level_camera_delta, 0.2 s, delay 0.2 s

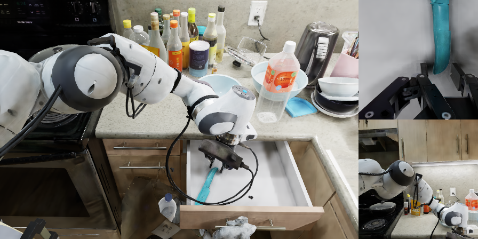R 138 763 559, -13 99 -3, -86 -9 50, 38. Camera 655, 0 68 73, 100 0 0

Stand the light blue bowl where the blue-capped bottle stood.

R499403504503511497499
